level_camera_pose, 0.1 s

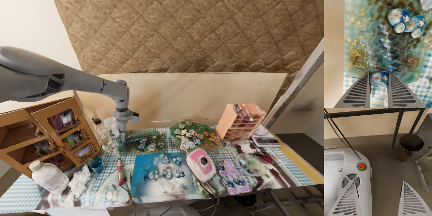R 367 816 -28, -2 87 49, 100 3 -2, 119. L -256 598 490, -15 99 -3, 19 0 -98, 45. Base. Camera 618, 0 58 81, 100 0 0
R592704243498587549600503498119 L436650373485599497519500402045 B500500500

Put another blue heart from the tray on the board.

L436648373485599497519500402041
